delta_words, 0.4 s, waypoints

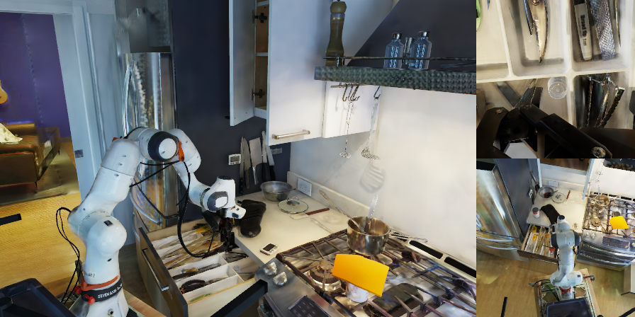R -55 858 1352, 0 100 -2, -39 2 92, 88. Camera 842, 0 30 95, 100 0 0

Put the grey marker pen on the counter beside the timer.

R left 52 down 1 near 2 tipaway 1 ccw 19 open 1
